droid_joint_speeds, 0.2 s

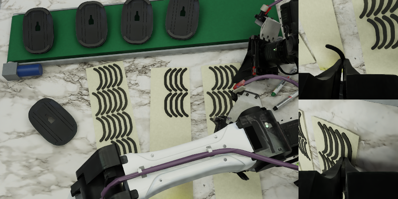R joints 8 125 84 -29 -39 11, 413 -133 16, 18 67 -72, 13 -74 -66, 0. L joints -69 131 121 -86 -26 -59, 190 -55 90, 38 25 -89, -16 -93 -33, 5. Camera 4 0 852, 38 10 -92, 4 -99 -9

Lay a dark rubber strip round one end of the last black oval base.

[0.00, 0.00, 0.00, 0.00, 0.00, 0.00, 1.00, 0.15, -0.36, -0.53, 0.17, 0.05, 0.33, 1.00]
